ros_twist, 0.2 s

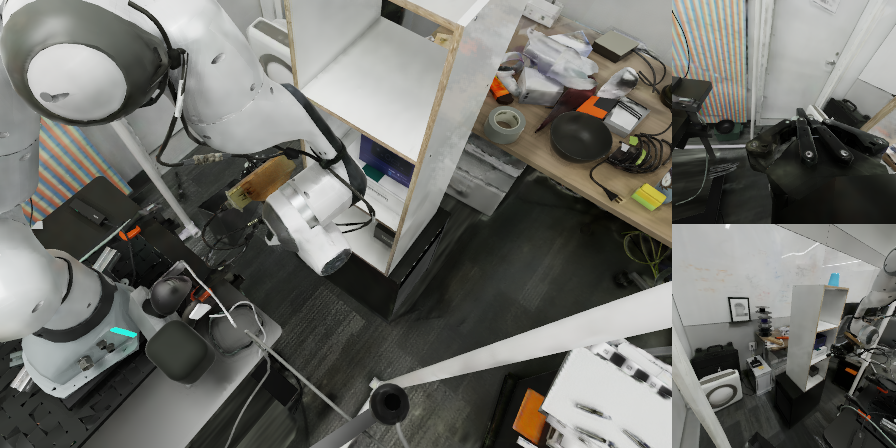R 419 29 106, 24 95 -22, 96 -19 22, 1. Camera 131 -477 877, 34 30 -89, 65 -76 0

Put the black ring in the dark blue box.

twist: {linear: {x: -0.226, y: -0.055, z: -0.017}, angular: {x: -0.43, y: -0.08, z: 1.26}}
gripper: {position: 0.000}
